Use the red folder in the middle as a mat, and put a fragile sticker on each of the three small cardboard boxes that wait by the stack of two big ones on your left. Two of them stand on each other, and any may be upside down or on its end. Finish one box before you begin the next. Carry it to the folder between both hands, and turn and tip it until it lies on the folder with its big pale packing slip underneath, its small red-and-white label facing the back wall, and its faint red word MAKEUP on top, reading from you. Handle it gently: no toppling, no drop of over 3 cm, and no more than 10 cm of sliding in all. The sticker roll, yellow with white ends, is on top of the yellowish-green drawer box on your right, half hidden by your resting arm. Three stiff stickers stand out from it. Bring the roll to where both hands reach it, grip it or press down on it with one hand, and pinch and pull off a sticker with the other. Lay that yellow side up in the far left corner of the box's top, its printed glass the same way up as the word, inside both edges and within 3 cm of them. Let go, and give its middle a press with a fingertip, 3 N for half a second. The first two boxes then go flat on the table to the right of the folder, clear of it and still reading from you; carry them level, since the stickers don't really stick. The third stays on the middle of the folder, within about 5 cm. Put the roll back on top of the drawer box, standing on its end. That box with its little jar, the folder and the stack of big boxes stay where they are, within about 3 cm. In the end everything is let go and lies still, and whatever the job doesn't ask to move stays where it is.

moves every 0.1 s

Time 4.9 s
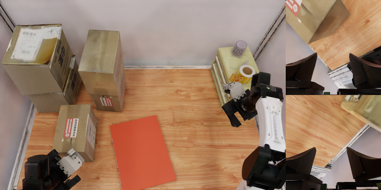C561 R604722347493597523584493555088 L422718292508582556566538435087

R485502501501503504500 L499496500498498498491
R470504503502505509500 L497492499496497496491
R456505503503508513500 L497488499495495494493
R456501505504507513500 L498484501497496494500
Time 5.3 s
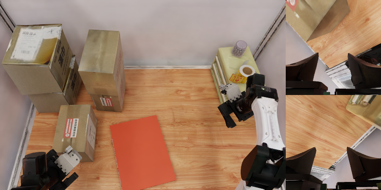C561 R598726347489597521586499551088 L420718292507586551571532437079

R453496505506508514500 L499481504499497494490
R453492506508509515500 L498481506499497494490
R448492504508510517500 L495479509499496493492
R455491505507508516500 L497482509500497494500
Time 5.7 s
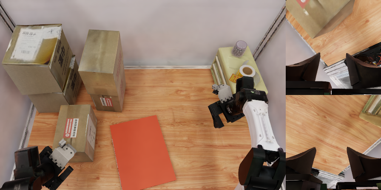C561 R586728347480595523589508545088 L418714293508587548577526441069

R453491506507508517500 L496482510500497494490
R452492507507508518500 L496482511501497493490
R446493505507509519500 L493479514500495493493
R454490506506507516500 L495482513501497494500
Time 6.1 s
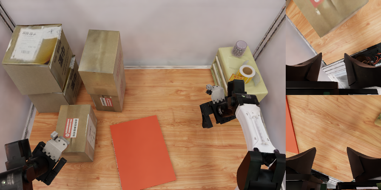C561 R574730346470592527590519539088 L414711297509588546582520446059

R453488507507507517500 L495484514501497494490
R453488508507507519500 L493485514501496493490
R447490505506507521500 L490482517501494493492
R455488506506505518500 L493484515502496494500
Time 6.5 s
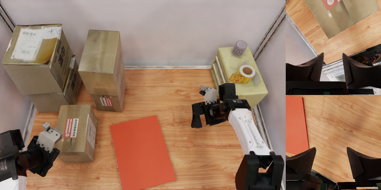C561 R562732346460587530589530533088 L411709301511589543586513451049

R454486507506505518500 L493487515502496494490
R453485508506506519500 L492489515501495493490
R447486505505506521500 L488487519501493492493
R455485505505504518500 L491489517501495493500
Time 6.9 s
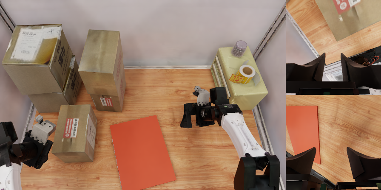C561 R550733346450580533586542528088 L406708306513590542589508455040

R454483506505504519500 L492491517501495493490
R453481507505505520500 L492492517502494492490
R447482505505505522500 L489492521501492491492
R455481504505503519500 L492493517502493493500
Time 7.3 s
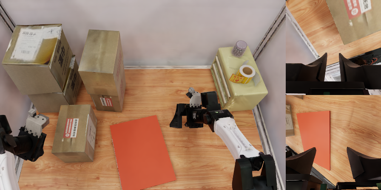C561 R538734345442573535581554523088 L402709310515590540592502461030

R455478505505503519500 L493495518501493493490
R454476507505504520500 L494496519502492493490
R448477505504504522500 L490496524502491492493
R456478503504502519500 L492496520502492493500
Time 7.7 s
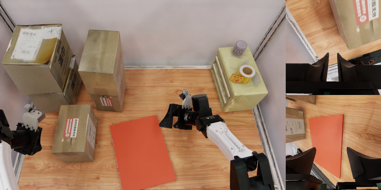C561 R526734345434565537574564519088 L399711314518591537594495467021

R455477504504503520500 L493498521502492493490
R455477506503503521500 L494499522503492494490
R448479503502503522500 L494501526502491493493
R457481502502502518500 L495499522503493494500
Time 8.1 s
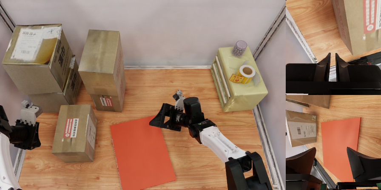C561 R513731345426554540564575517088 L397714319521591535596488474011

R456484502501502519500 L496500523503492493494
R457486503499503520500 L498501524503492493494
R451487502499503521500 L499504527502491492500
R461488501500502517500 L499502522502493493500
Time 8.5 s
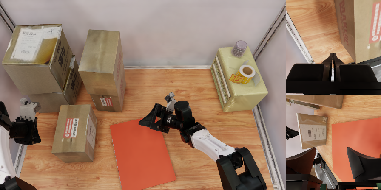C561 R501730343419544539552585512088 L396718323523591533597482481001

R461485502501503517500 L502503522502494493500
R461482505501505519500 L504502522503494492500
R453482505501505521500 L506505526503494491500
R463487502501504516500 L505502522503495492500
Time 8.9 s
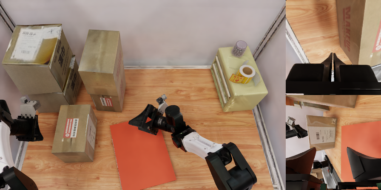C561 R489729343415534540540591508088 L396723327527591532596476488001

R463486501500504517500 L507503521503495491500
R463482503501505519500 L509503522504495491500
R457481504501506521500 L510505523504495490500
R452485501501506522500 L511508523503495488500
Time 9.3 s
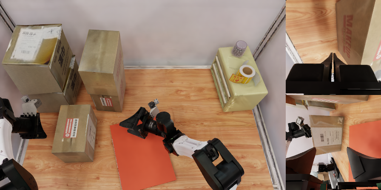C561 R480730341413526542530595504088 L397726330531589532595470492001

R449482500501506524500 L512509521502496487500
R451475504503507525500 L512508519503496487500
R465471508505506521500 L510502515503497490500
R472474507505505518500 L509499512504497491500
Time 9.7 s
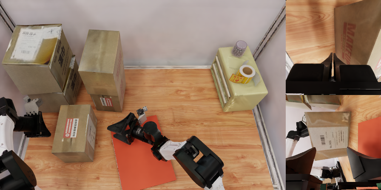C561 R465734338411515543515599497088 L399732334538587532592461497001

R478478506505504514500 L508499509503498492500
R478484504505503513500 L507500508502498492500
R480490500504502510500 L507502506501498493500
R482491499503501509500 L507501505501499493500
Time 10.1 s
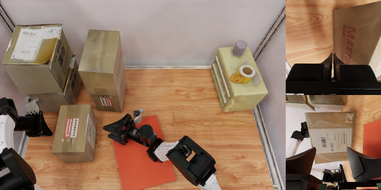C561 R460735338411510545509600497088 L400733335541585533590457498001

R485488500503502508500 L506499505502499494500
R487484503504502509500 L506499504502499494500
R487484502505502508500 L506499504502499495500
R488486502504501508500 L506499504502499495500
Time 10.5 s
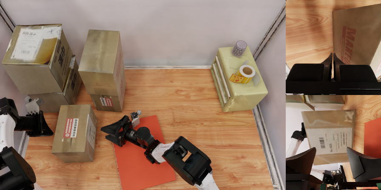C561 R457736337411508545507600496088 L400734336542584533590456498001

R488488501504501507500 L506500503501499495500
R489487501504501507500 L506500502501499494500
R491485502504501506500 L506500501501499495500
R493484502504501506500 L506498501501499495500
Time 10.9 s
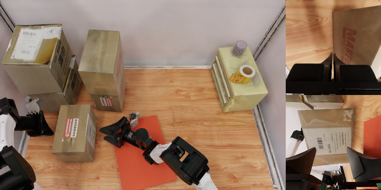C561 R456738336411507545506600495088 L400735336543584533589455498001

R494483503505501506500 L505497501501499495500
R495483503505501506500 L505497501501499496500
R495483503505501506500 L505497501501499496500
R495484502504500506500 L504497501501499496500
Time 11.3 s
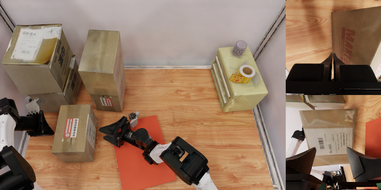C561 R455736337411505546504600497088 L401734337545583534588453498001

R495486502504500505500 L503498500501499497500
R497490500502500503500 L502499500
R499495500
hold
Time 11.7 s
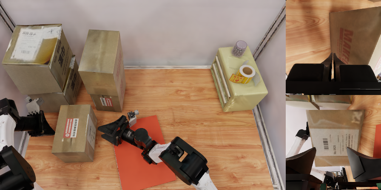C561 R454733337411501546500600499088 L402734337547582534587451499001

hold
hold
R487503500 L510498501501499501500
R474505500499501498500 L521496503502498501500
R468504499 L528495501502499500500
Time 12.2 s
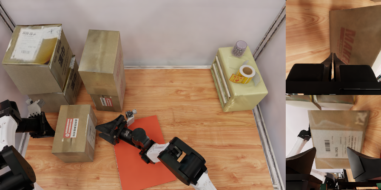C561 R452732338411498546498600501088 L403736336547582534586450502001

R470507496499500497500 L530489502503501500500
R479509491498497497500 L530483500503502497500
R485508490499496497500 L531483496501502492500
R488502486500494498500 L533480491499503489500
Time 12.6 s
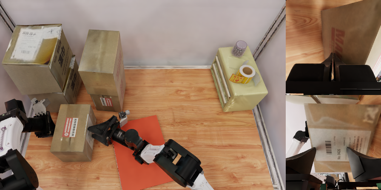C561 R444730336411497546497600502088 L409735336547581535587450501000

R488495482501493498500 L537476488498504488500
R489488482501493498500 L538468487498504488500
R489481481501493498500 L539460485497504488500
R490473481500493498500 L538452484497504488500
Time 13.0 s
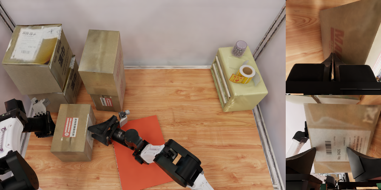C561 R444729336411496546497600502088 L409733336546581536587451500000

R491468481499493497500 L537444484496504488500
R493462479499492497500 L539438486497503487500
R495460477499490496500 L540436486497502486500
R502463475500487497500 L549441485498501483500
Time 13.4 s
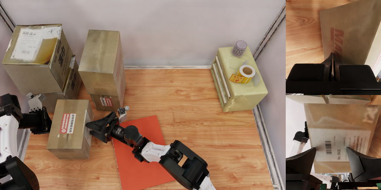C561 R444718336411495545496600503088 L409722336545581537587451500000

R509465472501485498500 L557446483498500479500
R507476471501485498500 L555457483497501479500
R515480468503483499500 L560465484499501477500
R521484464504480500500 L564472484500500475500
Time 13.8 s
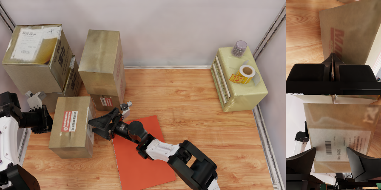C561 R449712335409495541496600503088 L415717334547579538585448503000

R531489461504478499500 L573475479499499472500
R523487464505480500500 L564472483501500475500
R524488463505479500500 L565469483501499474500
R526490460504478500500 L567468484501499472500
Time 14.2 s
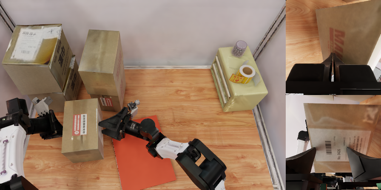C561 R460712334406496533497600503088 L425717329552576539580440508000

R533495455504475498500 L575470480499499469500
R524493459504478499500 L565468485500501472500
R515492461504479499500 L556465490502502474500
R516494457503478499500 L557464490502502473500
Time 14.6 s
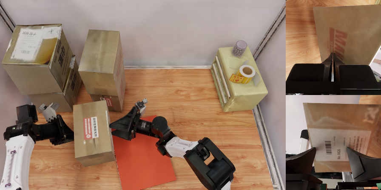C561 R469711332403496524496600504088 L435716326557571541573433515000

R525499451502474497500 L566466486501503471500
R529500449502473497500 L572464483501504470500
R518497455502477498500 L561461488503505472500
R520498456502477498500 L560459489503504472500
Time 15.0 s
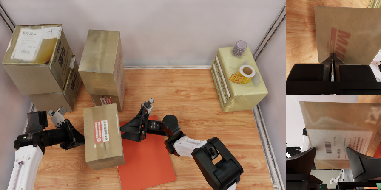C561 R479711328401497513497600505088 L445717323560567543566428520000

R525502456501477497500 L564460489502503471500
R534504456500476497500 L573461485502503470500
R523502461500480497500 L562460487503505473500
R522503463500481497500 L560459489503503474500
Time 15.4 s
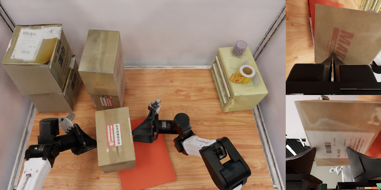C561 R490711324400497501497600505088 L457717319566561544556421527000

R523505464499481497500 L561459492504501475500
R528507466498482496500 L565461491505501476500
R524509471498485497500 L563461489506503477500
R514509475498488498500 L554459492507505477500
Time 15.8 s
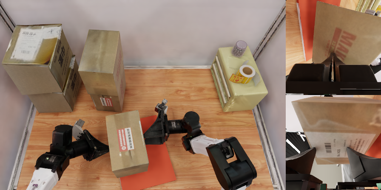C561 R502713322400499491499600504088 L468719314568558544547419535000

R507510478498490498500 L547459495509506479500
R501509480498492498500 L540457499512507480500
R495512483497494498500 L534459501513508483500
R491514483496495498500 L529462502514508485500
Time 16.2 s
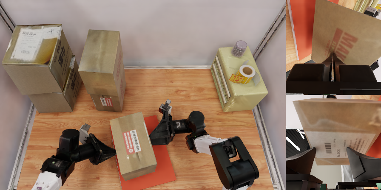C561 R506714321401500488499600504088 L474721312571556542541418540000

R489515484496495498500 L526464503514508487500
R488517484496496498500 L526466503514509488500
R488517485496496498500 L526466503514509488500
R488517485496496498500 L526467504515509488500
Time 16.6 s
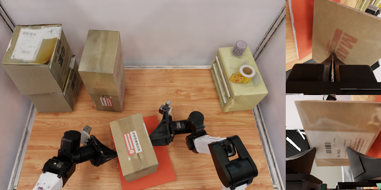C561 R506716321401500487500600503088 L475723310572557540541419541000

R488517485496496498500 L525467505515509488500
R488515485496496498500 L524465507515508488500
R488511484496496499500 L523461509516508488500
R488509484497496499500 L523459510517507488500
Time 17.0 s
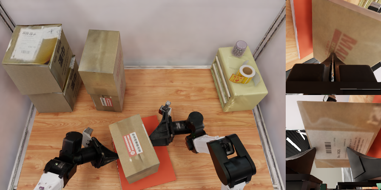C561 R506717321401500488500600503088 L475725309572558538542420542000

R488509484497496499500 L523458511517507488500
R488509484496496498500 L523458511517507488500
R488509483495496498500 L522458512517507488500
R488509482495495498500 L521458512517507488500
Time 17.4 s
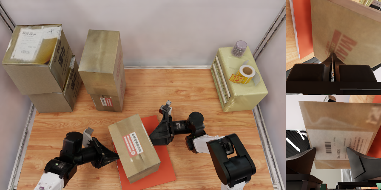C561 R506717322401500489500600504088 L476725308573558538542420542000

R488509481495495498500 L521458512517507488500
R489509481495494498500 L521458512517506488500
R489509480495494498500 L521458513517506488500
R489509479495493498500 L521459513517506488500
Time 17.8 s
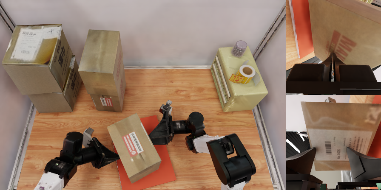C561 R506717323400500491500600504088 L476725308573557537542419542000

R489509478495493498500 L520459513517506488500
R490510478495492498500 L520459514517506488500
R490510477495492498500 L519459514518505488500
R490510476495491498500 L519459515518505489500
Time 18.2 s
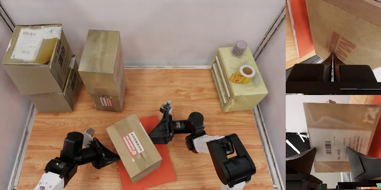C561 R506717324400500493499600504088 L476724307574557535542419542000

R490510476494491498500 L518459516518504489500
R490510475494491498500 L517459517518504489500
R490511475494491497500 L517459518518503489500
R490511474494490497500 L517459518518503490500
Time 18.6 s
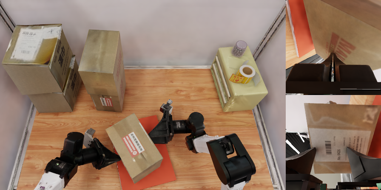C561 R505717324400499494499600505088 L477724307575556535542419542000

R490511474494490497500 L517460518518503490500
R489511477494492497500 L517463517519504489500
R489511479495493498500 L517467516519505489500
R488511481495494498500 L517471514518506489500
R487510481495494498500 L516475513517506489500
R487510481495494498500 L515478513517505490500
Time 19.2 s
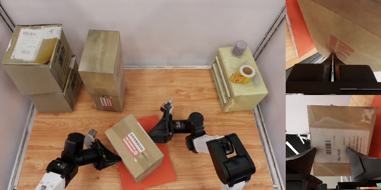C561 R505717326400499497499600505088 L478725306578553532540417540000

R487509481495493498500 L513480513517504491500
R488509479495492498500 L511480515516503492500
R488509479495492498500 L509482516515501494500
R489508478496492498500 L508483517514500495500
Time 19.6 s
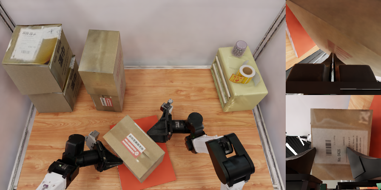C561 R504718327400499500499600505088 L479726304582549529538416538000

R489508478496491498500 L507486518514499496500
R490508478495491498500 L506488518513499497500
R491508477495490498500 L505487519513498497500
R492507477495490498500 L505485519513497498500
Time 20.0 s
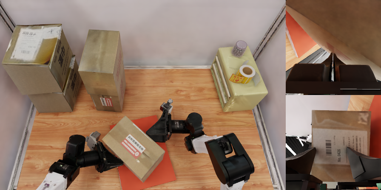C561 R503718327400499501499600506088 L480727303583548527537415538000

R492507477495490498500 L505485520514497498500
R492507477495490498500 L505484520514497499500
R492506477495490498500 L504484521514497499500
R492506477495490498500 L504484521514497499500
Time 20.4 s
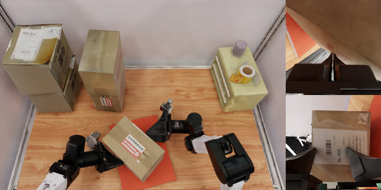C561 R503718327400499501499600506088 L480727303584548527537415537000

R492507476495490498500 L504484521514497499500
R492507476495489498500 L504484521514497499500
R492507476495489498500 L504484521514497499500
R492512476493490499500 L504489522515497498500
R492517475492490500500 L504493523517497498500
R492525474491489500500 L504499523517497498500
R492528473490489500500 L504501524517496499500
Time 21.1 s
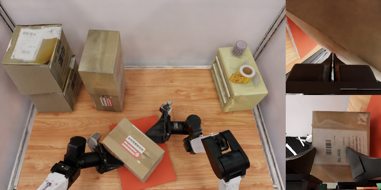C561 R503722327400498501498600505088 L480731302584548526537415538000

R494527476492489499500 L504500525516496499500
R496524479494489499500 L505498526515496499500
R498515486497492499500 L503497518511498500500
R500507492499496499500 L501497510507499500500
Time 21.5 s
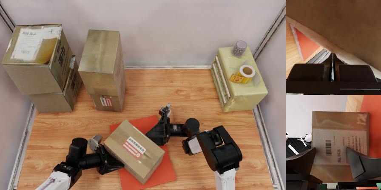C561 R503728328400497501497600501088 L480734302585547525536415538000

R503503497500498499500 L496500499502500501500
R508501504502500500500 L491504489498500502500
R511504507501500499500 L488502485501502502500
R514507509500499498500 L486499481505504501500
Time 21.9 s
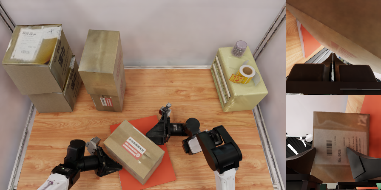C561 R503727328400496501496600503088 L478735299584548524536416541000

R525511500495500495480 L479497489510503497519
R536515490491503493480 L472499496512501495519
R542517481487504491485 L468502501513499493514
R544511472487505491477 L467500507513498493523
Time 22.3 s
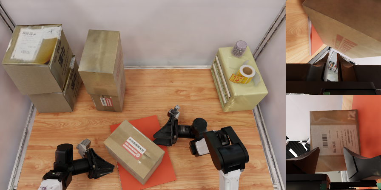C561 R513731328400502507502600495065 L468735299585542532529412537022

R541504469489505493478 L467497512514497493522
R540505464488505494485 L466496517513496493516
R528507471489503496500 L478496511511499495500
R523510468487503496479 L481494518511499497521
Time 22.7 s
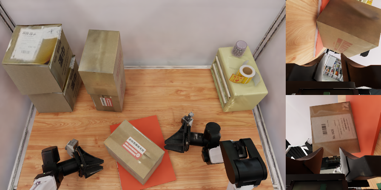C561 R524731322402509516507599488044 L458737303584534542519408535043

R520510464486504496479 L481491527511499498521
R523510456484506496484 L474491538511496499515
R520507463487505497500 L476490538512496500500
R513510465486506495481 L486491541511499502522
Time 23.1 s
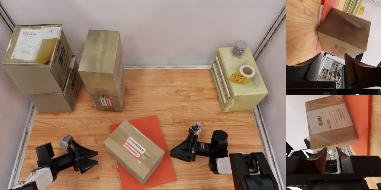C561 R530732314403513520509597480026 L452737310583531547514408535061

R505515462484506494481 L495491544510501503522
R501519455481507492487 L499491553508502504516
R501516463484506494500 L500492545508501504500
R493516471484505492494 L508493544507501505505
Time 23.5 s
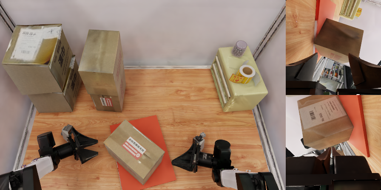C561 R531734304406522526514594469003 L451735322584528546515406531083

R486517476483504490494 L516495542506501505505
R482518475481504488500 L522495545505502506500
R488516480483505490500 L516495540505501505500
R489513482484503492500 L514495534505500505500
